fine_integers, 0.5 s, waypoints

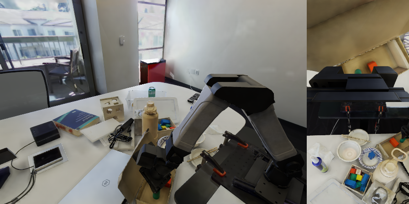R 293 263 54, 42 3 -90, 9 -100 0, 27. Camera 45 524 637, 65 -60 -47, -67 -74 3
29339,26329,5424,-30477,-1312,-6821,2673

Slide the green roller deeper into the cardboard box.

28130,25096,5987,-30534,-1296,-6764,2098
